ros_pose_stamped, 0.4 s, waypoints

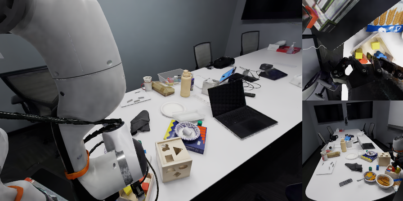R 210 -202 79, -10 -15 -98, 57 80 -18, 52. Camera 33 -380 683, 76 35 -55, 38 -92 -7
pose: {position: {x: 0.2100, y: -0.2024, z: 0.0789}, orientation: {x: -0.302, y: -0.949, z: 0.085, w: 0.026}}
gripper: {position: 0.0519}

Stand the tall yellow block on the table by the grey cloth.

pose: {position: {x: 0.2151, y: -0.2024, z: 0.0652}, orientation: {x: -0.302, y: -0.950, z: 0.080, w: 0.027}}
gripper: {position: 0.0518}
